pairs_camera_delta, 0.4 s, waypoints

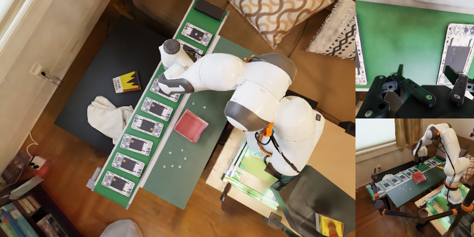R -35 -242 1148, -2 11 99, -43 90 -11, 89. Camera 1407, 0 -10 -100

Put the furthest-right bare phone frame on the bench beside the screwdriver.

position x=-20 y=+57 z=-8 rotation rx=+1.1 ry=+1.2 rz=-0.1
